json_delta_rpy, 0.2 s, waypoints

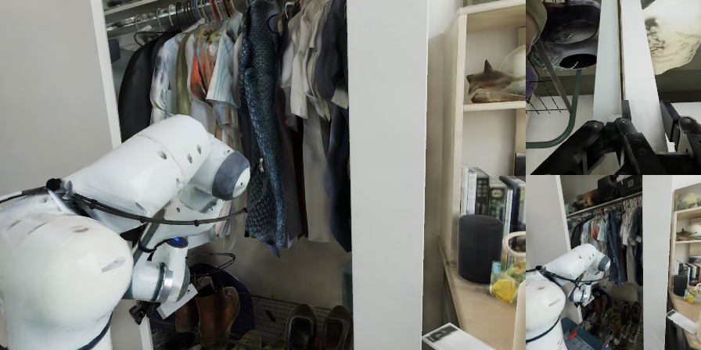R 399 432 -118, -4 55 -83, -100 -7 0, 34. Camera -150 -413 481, 83 53 -17, 53 -85 -7

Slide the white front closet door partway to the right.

{"arm": {"position": {"x": 11.4, "y": -75.3, "z": 0.0}, "rotation": {"roll": -1.1, "pitch": -0.3, "yaw": -0.3}, "grip": 0.00}}
